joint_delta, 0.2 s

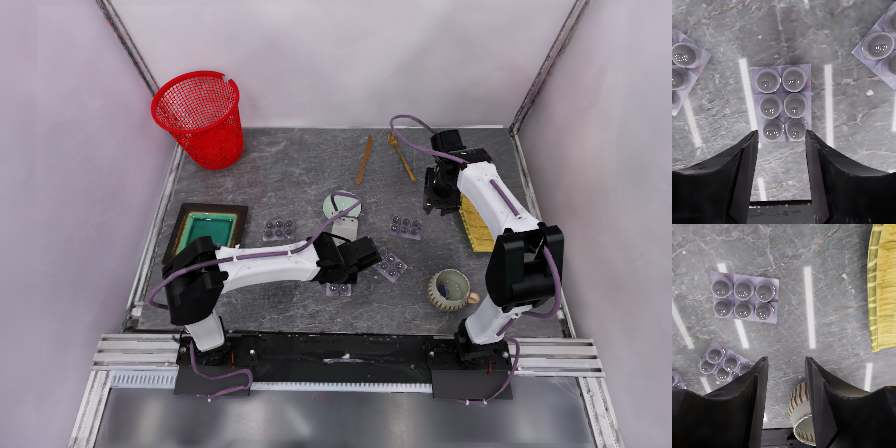R joints 10 96 80 -56 5 16, 339 -243 135, 33 -2 -94, -9 -100 -1, 33. L joints -66 100 69 -45 -29 -57, 189 7 76, 53 -1 -85, -8 -100 -4, 40. Camera -170 -23 956, 49 4 -87, 2 -100 -4

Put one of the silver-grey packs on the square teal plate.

R508536553498521524499 L487513460551465446501
